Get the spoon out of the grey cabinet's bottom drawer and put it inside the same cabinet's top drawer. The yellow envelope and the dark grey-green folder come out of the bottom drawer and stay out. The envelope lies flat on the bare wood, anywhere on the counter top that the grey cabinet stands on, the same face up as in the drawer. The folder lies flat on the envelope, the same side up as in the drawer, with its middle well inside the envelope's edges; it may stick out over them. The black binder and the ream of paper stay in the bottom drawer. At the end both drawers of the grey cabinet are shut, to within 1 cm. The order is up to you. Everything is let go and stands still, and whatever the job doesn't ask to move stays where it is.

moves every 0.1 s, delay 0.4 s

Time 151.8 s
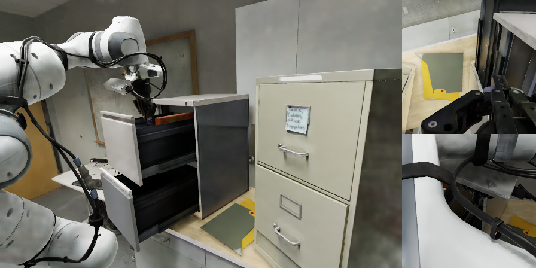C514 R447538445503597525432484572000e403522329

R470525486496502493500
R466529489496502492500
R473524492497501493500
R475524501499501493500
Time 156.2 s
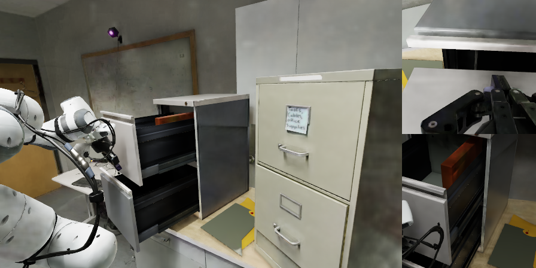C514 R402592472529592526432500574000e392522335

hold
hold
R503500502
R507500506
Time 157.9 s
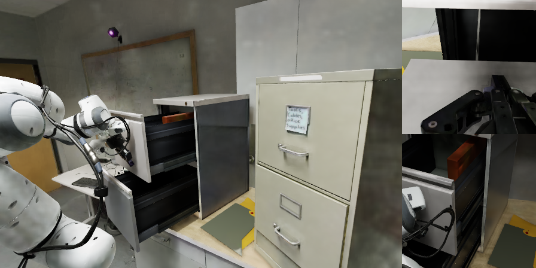C514 R414591484529592526434500575000e395518347

R544500541
R544500540
R545500541
R546500542
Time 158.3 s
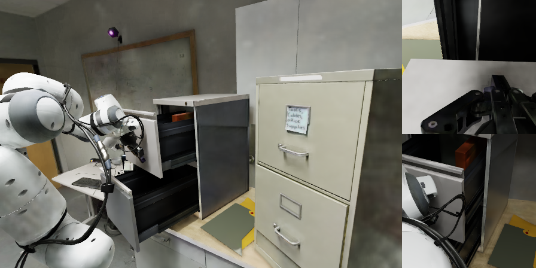C514 R425591493530592526434500575000e399516358

R544500541
R545500541
R545500542
R537500535
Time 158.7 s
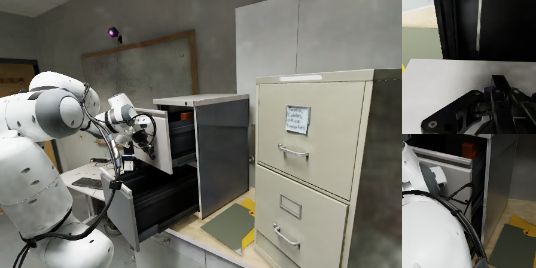C514 R435591503530592526434500575000e405515367

R535500532
R532499530
R531499529
R529499528
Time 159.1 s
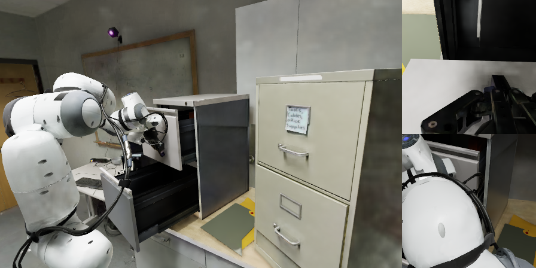C514 R446591512530592526434500575000e411516377

R524499523
R521499520
R518499517
R516498515
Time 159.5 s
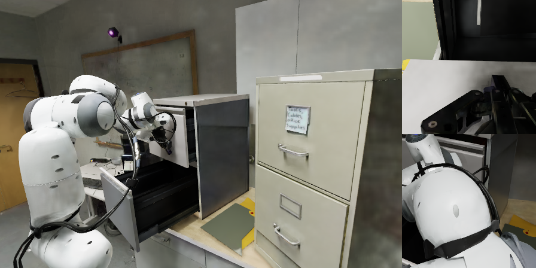C514 R453592520529592527434499575000e415518384

R513498512
R512498511
R512498511
R510498509
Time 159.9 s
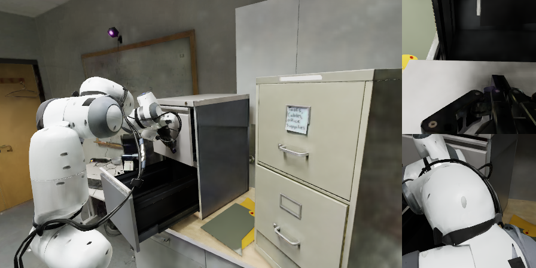C514 R458592524529592527434499575000e419520389

R511498510
R511498510
R510498510
R509498508
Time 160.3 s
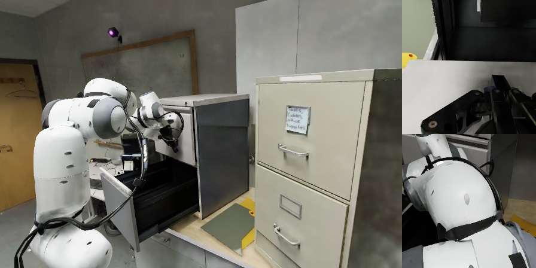C514 R461592526529592527434499575000e420521391

R507498507
R506498505
R505498504500497498500
R505498504500497498500
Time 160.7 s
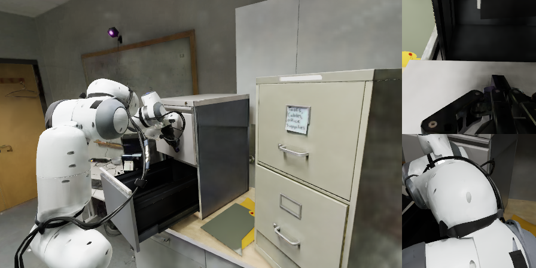C514 R462592528529592527434499575000e421521393

R504498504
R504498503
R503498503
R502498502
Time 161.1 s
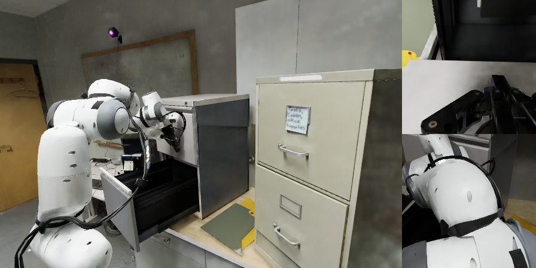C514 R463592528529592527433500574000e422522393

R501498501
R500498500
hold
hold
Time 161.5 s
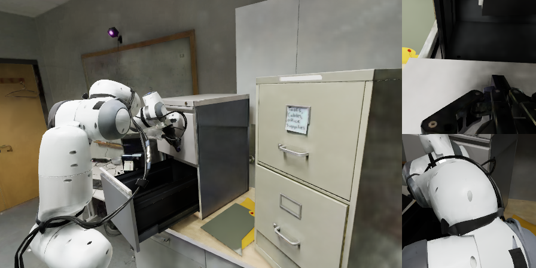C514 R463592529530592527432500573000e422522394

hold
hold
hold
hold
hold
